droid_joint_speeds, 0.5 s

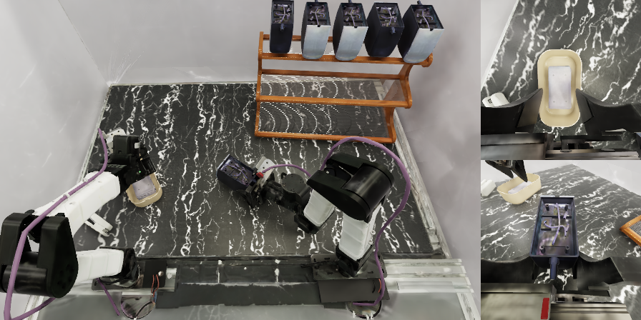R joints 42 106 14 81 -11 -2, 254 -30 50, 58 79 -19, 81 -59 0, 61. L joints -8 74 36 -15 -24 -27, 301 320 69, 60 34 -72, 48 -87 -1, 72. Camera -139 -20 849, 51 0 -86, -4 -100 -2

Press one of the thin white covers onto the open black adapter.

[-0.04, 0.14, 0.54, -0.48, -0.46, -0.08, 0.56, 0.01, 0.05, -0.05, 0.10, 0.01, 0.01, 0.22]
